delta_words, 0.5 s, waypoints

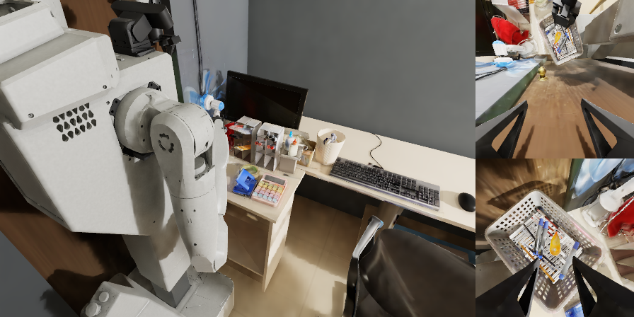R -155 684 922, -37 82 44, 77 0 64, 55. L -305 343 1051, 2 100 -2, -49 -1 -87, 89. Camera 832, 0 62 78, 100 0 0

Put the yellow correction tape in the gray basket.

done
